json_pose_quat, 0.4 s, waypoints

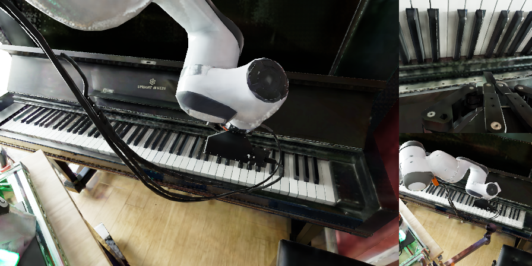R 581 -178 92, 30 46 -84, -57 79 22, 0. Camera 225 -464 549, 46 53 -71, 72 -70 -5
{"arm": {"position": [0.581, -0.178, 0.092], "rotation": [0.215, -0.269, 0.921, 0.184], "gripper": 0.000}}

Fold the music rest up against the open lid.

{"arm": {"position": [0.554, -0.066, 0.093], "rotation": [0.322, -0.294, 0.864, 0.250]}}
